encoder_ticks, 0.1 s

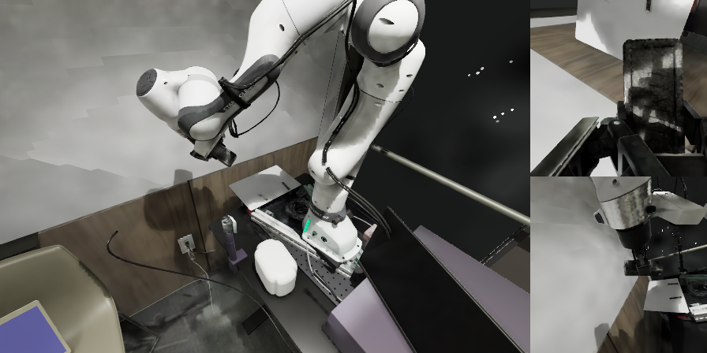R joints 14 -13 37 -136 -26 107 45, 339 236 323, 25 -52 -82, -18 80 -57, 50. Camera -309 501 732, 64 -47 -61, -59 -81 0
2209,1900,2467,500,1755,3271,2565,50

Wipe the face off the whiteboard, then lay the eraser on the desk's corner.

2193,1956,2427,489,1892,3328,2581,10
